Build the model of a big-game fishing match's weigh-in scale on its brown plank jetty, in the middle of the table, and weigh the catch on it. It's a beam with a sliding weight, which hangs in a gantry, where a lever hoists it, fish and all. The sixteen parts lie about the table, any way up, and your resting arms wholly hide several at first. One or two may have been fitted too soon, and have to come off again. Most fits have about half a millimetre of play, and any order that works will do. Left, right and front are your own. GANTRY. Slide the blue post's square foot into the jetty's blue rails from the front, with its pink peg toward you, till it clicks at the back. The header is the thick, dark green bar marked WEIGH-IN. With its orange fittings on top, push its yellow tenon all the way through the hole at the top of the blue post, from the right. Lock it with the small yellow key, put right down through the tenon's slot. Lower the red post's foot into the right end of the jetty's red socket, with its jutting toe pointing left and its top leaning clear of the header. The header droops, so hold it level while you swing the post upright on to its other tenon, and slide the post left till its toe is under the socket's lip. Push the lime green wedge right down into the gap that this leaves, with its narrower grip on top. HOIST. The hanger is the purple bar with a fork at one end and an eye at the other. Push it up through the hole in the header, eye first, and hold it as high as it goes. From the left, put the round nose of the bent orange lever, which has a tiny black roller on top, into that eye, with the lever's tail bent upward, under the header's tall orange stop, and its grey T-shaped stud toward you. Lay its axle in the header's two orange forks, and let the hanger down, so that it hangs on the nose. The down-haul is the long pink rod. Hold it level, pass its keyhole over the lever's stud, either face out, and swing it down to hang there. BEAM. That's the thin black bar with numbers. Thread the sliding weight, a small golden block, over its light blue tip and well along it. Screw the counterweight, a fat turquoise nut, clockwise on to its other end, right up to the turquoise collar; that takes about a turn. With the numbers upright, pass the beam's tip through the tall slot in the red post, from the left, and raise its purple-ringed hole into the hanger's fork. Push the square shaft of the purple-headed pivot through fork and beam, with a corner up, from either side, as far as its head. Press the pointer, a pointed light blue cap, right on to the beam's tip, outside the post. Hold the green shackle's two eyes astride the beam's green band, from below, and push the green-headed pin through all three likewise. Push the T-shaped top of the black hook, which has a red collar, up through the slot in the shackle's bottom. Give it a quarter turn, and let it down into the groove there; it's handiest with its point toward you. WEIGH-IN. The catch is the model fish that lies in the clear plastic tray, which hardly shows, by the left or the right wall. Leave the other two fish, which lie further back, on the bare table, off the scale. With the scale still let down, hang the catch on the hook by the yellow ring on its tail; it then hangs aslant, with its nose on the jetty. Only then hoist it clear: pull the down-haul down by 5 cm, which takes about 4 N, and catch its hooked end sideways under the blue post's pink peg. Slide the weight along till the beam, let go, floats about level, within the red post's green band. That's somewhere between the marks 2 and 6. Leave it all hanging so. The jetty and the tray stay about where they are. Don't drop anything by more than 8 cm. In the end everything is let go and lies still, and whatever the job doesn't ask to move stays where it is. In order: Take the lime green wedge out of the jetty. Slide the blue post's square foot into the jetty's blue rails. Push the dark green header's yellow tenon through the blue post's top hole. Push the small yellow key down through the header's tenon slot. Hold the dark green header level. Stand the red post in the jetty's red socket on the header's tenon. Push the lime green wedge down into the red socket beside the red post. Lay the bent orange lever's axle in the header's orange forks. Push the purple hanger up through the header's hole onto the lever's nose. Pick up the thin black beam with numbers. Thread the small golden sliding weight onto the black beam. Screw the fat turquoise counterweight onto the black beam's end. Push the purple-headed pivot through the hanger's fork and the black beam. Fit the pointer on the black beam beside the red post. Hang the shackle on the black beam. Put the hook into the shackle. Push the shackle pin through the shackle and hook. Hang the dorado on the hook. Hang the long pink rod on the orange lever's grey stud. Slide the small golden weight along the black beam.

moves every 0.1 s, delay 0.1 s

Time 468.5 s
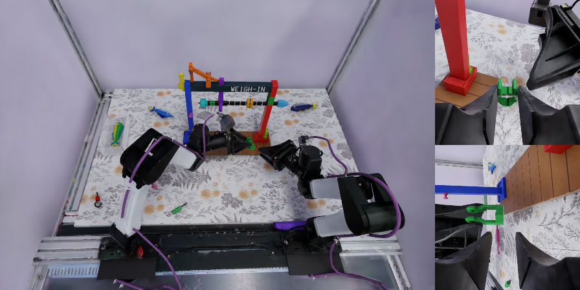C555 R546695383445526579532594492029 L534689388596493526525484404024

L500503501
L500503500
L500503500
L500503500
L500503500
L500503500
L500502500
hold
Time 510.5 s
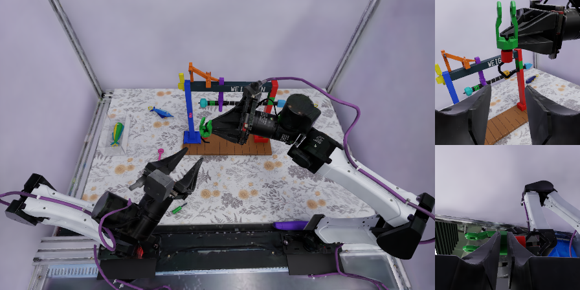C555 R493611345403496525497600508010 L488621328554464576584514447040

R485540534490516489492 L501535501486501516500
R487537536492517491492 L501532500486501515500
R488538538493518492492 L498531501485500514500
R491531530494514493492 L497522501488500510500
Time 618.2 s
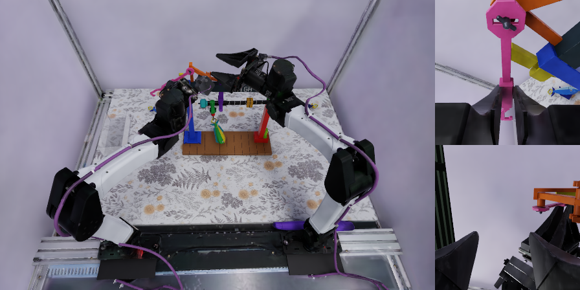C555 R500614405418484555478597495060 L467637407500500600564577500015

L516515498500500467490
L517513498500500467490
L518512498500500468490
L514508498500500476490
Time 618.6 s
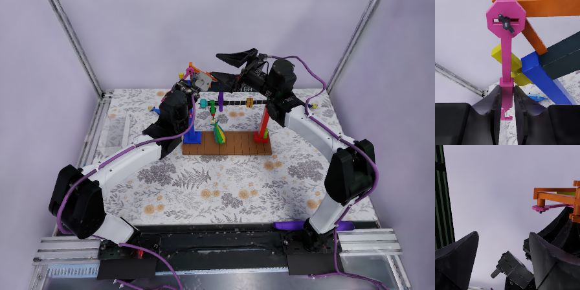C555 R500614405418484555478597495060 L472641407500499600583556501015

L513507498500500478490
L511506498500500479490
L512506498500500479490
L512506498501500479490
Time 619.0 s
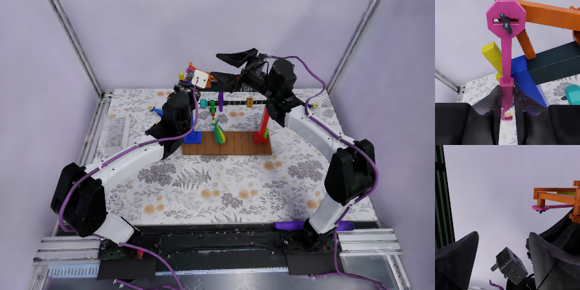C555 R500614405418484555478597495060 L475642407500499600592539501015

L512506498501500479490
L512506498501500479490
L509505498500500484490
L506504498500499489490
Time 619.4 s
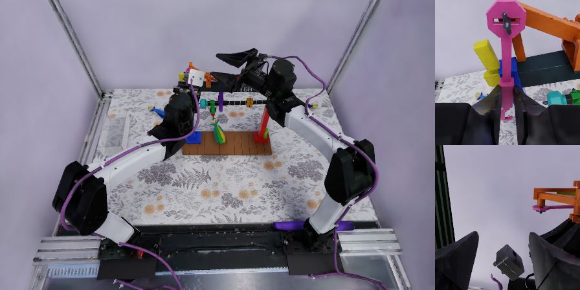C555 R500614405418484555478597495060 L478643407500498600597523500015

L503503497500499494490
L502503498500499496490
L501503498
L501503498
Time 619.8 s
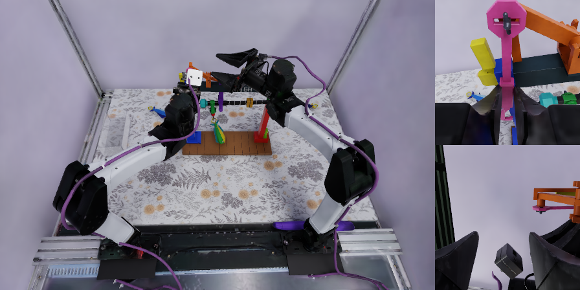C555 R500614405418484555478597495060 L478643407500498600598518500015

L500503498
L500502499
L499502499
L499502500
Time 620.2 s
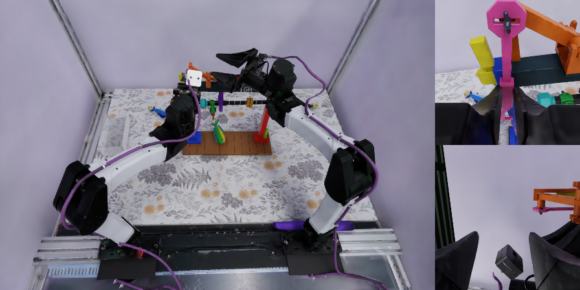C555 R500614405418484555478597495060 L479644406499498600599517501015

L499502500
L500502500
L500502500
L500502500
L500502500
hold
hold
L500502500
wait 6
R505495503507502503500
R510491505514505506500
R515486505520507508500
R520482505525509510500
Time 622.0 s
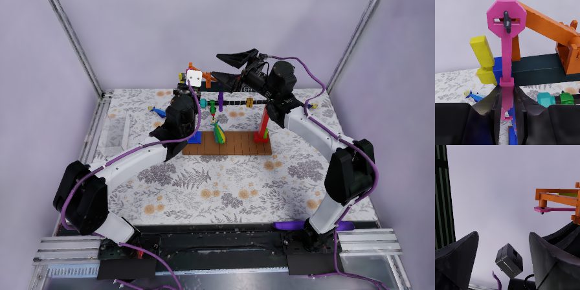C555 R501614404419478554475597502060 L479644406499497600599517501015

R524479505527512512500
R527480504528513513500
R528484501528513513500
R530487498527513513500
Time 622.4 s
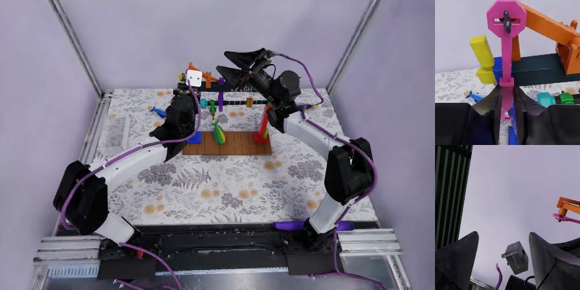C555 R507608403426456552465590526060 L479644406499497600599517501015

R531492491526515513500
R531497485526516513500
R518512484516517508500
R506523485507517503500
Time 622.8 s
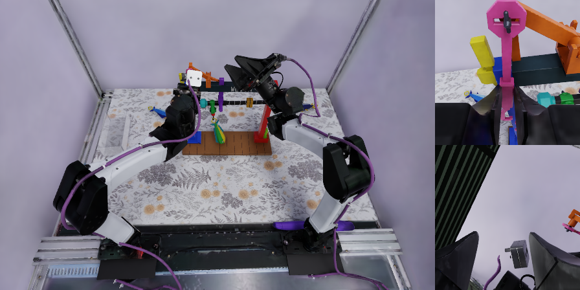C555 R514609399437439548461578549060 L479644406499497600599517501015

R498529488500516500500
R493527485497514497500
R496525486496514495500
R496531489494514492500
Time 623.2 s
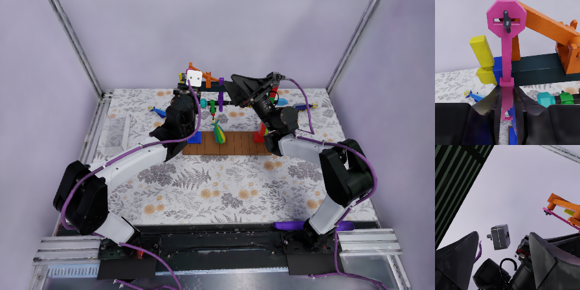C555 R511620393440443556470581549060 L479644406499498600599517501015

R498525497494512494500
R497532499493511491500
R498538499492511490500
R496547494490511487500
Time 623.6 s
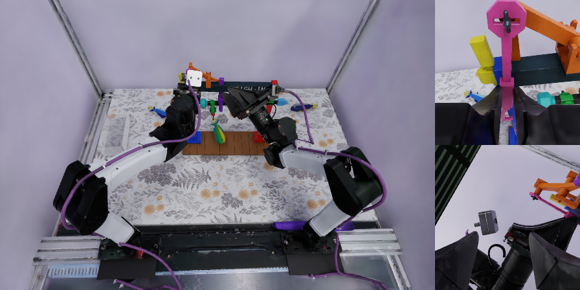C555 R509629389440451564480586547060 L479644406499498600599517501015

R497536495492509490500
R499535494493509489500
R502538494493509488500
R501546490492509485500
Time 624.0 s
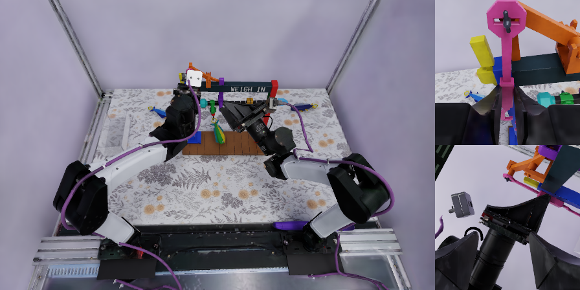C555 R508639385439462570492590542060 L479644406499498600599517501015

R501537493494508488500
R501538494494508487500
R503542494495508486500
R503549491494508484500
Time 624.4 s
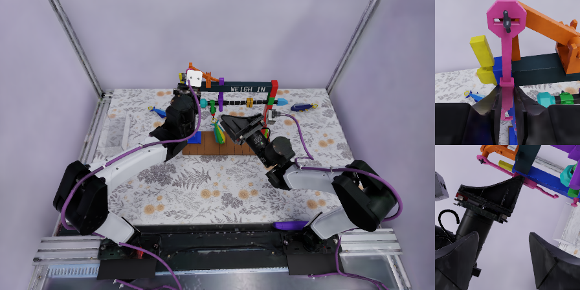C555 R508650380439473574505593537060 L479644406499498600599517501015

R503539494495506487500
R493531507497505489500
R483526519498505490500
R473528526499504490500
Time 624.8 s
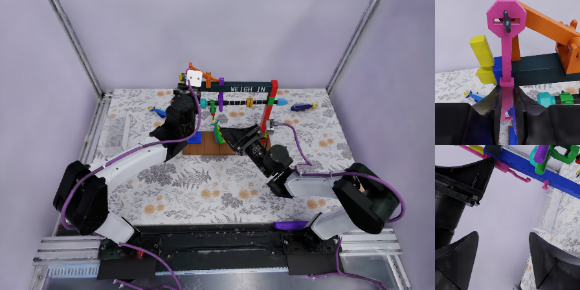C555 R507661378438484577517593533060 L479644406499498600599517501015

R476519523500503493500
R477512525502503496500
R476508526503502498500
R469512531503502499500
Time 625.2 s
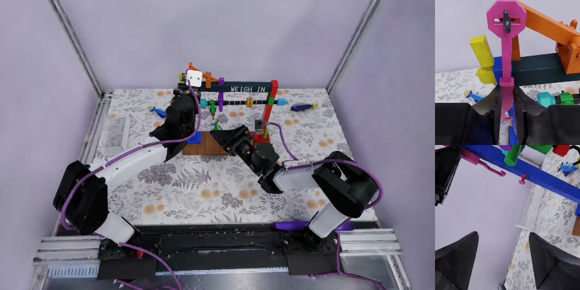C555 R499669384438491578525592531060 L479644406499498600599517501015

R475510525503501499500
R476512523503501499500
R478511522504502500500
R475512524504501500500
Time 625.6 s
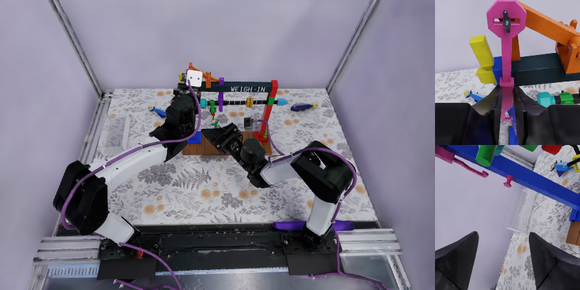C555 R491676390437493577528591531060 L479644406499498600599517501015

R477515521503501500500
R485508515503502500500
R488504513504502501500
R489502512504501502500
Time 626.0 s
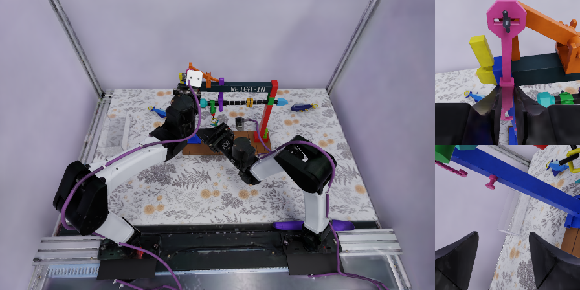C555 R486682394436495577530590531060 L479644406499498600599517501015

R489504513504501502500
R490507512503501501500
R491505510503501501500
R491502509503501501500
